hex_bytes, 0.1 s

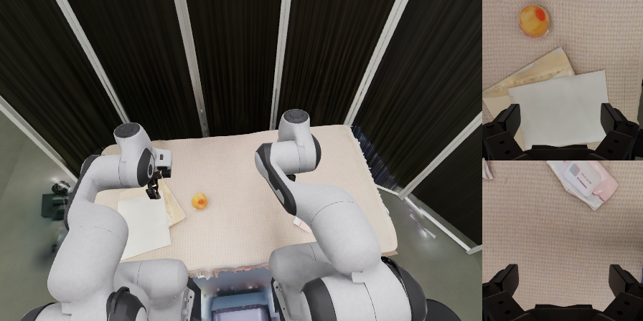R 143 901 539, 1 100 1, 15 1 -99, 85. L -332 898 493, -2 100 0, 10 0 -99, 77. Camera 1203, -2 83 56, 100 3 0

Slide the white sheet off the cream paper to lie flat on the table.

7567C585B7FA8017430037ED82685E7C17D875539E
